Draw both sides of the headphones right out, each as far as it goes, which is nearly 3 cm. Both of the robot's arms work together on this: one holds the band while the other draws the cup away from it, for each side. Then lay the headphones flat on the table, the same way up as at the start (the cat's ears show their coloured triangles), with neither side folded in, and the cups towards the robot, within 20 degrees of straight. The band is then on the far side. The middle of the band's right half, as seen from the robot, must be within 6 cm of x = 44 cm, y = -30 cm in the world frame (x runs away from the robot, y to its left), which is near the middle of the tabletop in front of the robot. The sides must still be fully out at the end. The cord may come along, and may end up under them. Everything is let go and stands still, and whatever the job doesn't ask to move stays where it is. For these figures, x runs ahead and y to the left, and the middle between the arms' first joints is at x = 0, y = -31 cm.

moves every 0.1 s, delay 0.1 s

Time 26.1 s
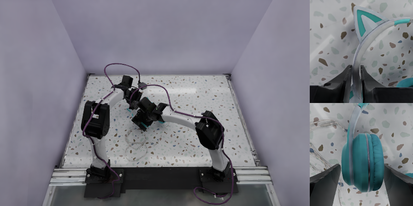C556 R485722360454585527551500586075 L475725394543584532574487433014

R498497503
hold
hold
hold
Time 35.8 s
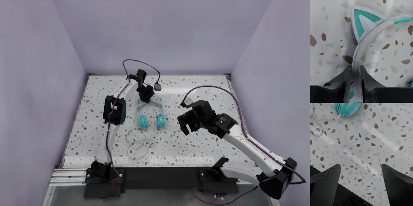C556 R544692344461577550579500561075 L493735408554584505522491403013

R498498501 L503508486494502500490
R499498501 L501507489495501500490
L499505493496500500490
L498502497
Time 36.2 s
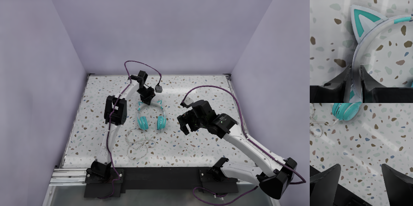C556 R544692344461577551579500561075 L494737405554584500519487403013

hold
L499499501
L499499502
L499499502
L499499502
L499499502
L499499502
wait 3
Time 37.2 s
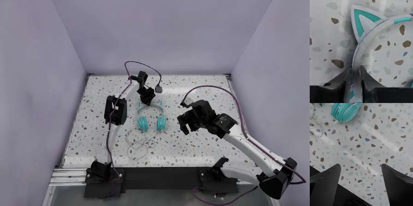C556 R544692345461577551579500561075 L494737404554584499519486403013

hold
hold
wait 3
L501497501501500500529
L501496501501500500529
